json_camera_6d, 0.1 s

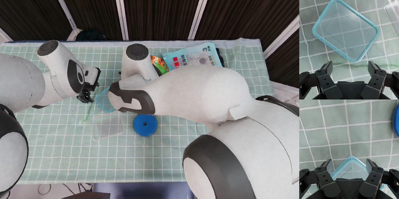R -93 -38 871, -17 33 93, -11 93 -35, 68. L -256 -32 862, 15 38 91, -21 92 -35, 71. Camera 842, 2 -37 -93
{"right": {"position": [-0.093, -0.038, 0.871], "rotation": [0.979, 0.164, 0.121, -0.112, 0.930, -0.349], "gripper": 0.068}, "left": {"position": [-0.256, -0.032, 0.862], "rotation": [0.966, 0.134, -0.219, -0.206, 0.915, -0.347], "gripper": 0.071}}

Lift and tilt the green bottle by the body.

{"right": {"position": [-0.052, -0.044, 0.827], "rotation": [0.994, 0.077, 0.081, -0.043, 0.932, -0.360], "gripper": 0.084}, "left": {"position": [-0.244, -0.046, 0.795], "rotation": [0.815, 0.486, -0.316, -0.569, 0.773, -0.281], "gripper": 0.065}}
